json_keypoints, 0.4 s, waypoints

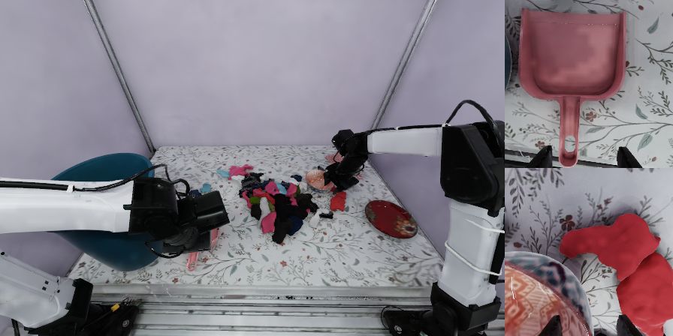R 414 -282 55, 19 13 -97, -83 -50 -23, 39. L 159 168 113, 35 5 -93, 13 -99 -1, 47. Camera -92 8 579, 77 2 -64, 2 -100 -1
{"right": {"points": [391.3, -297.2, 172.2, 438.4, -266.8, 62.1, 389.3, -296.2, 48.7]}, "left": {"points": [116.9, 161.8, 225.5, 163.3, 134.8, 113.0, 154.7, 201.6, 113.6]}}

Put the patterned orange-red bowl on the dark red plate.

{"right": {"points": [390.9, -293.2, 161.2, 421.8, -273.1, 46.6, 405.0, -283.0, 42.0]}, "left": {"points": [116.8, 161.9, 225.3, 163.1, 134.9, 112.8, 154.6, 201.9, 113.4]}}
